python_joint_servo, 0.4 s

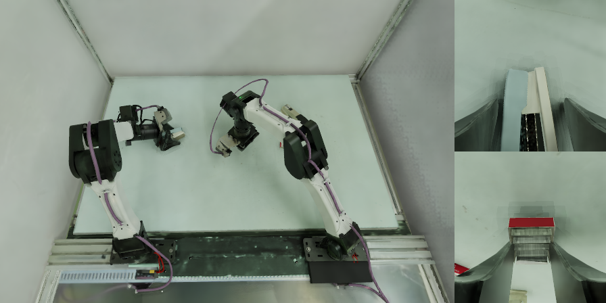R joints 36 143 125 -72 0 -101, 416 -43 26, 0 0 -100, 68 74 0, 37. L joints 9 122 67 -8 59 58, 438 247 20, 38 -81 -44, -90 -43 0, 68. Camera -104 35 867, 48 0 -88, -1 -100 -1
right.servo_j([0.624, 2.497, 2.184, -1.254, -0.006, -1.764])
right.gripper.move(0.037)
left.servo_j([0.160, 2.124, 1.177, -0.137, 1.036, 1.014])
left.gripper.move(0.068)

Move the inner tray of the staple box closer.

right.servo_j([0.625, 2.497, 2.148, -1.219, -0.001, -1.761])
right.gripper.move(0.034)
left.servo_j([0.138, 2.034, 1.250, -0.369, 0.924, 1.039])
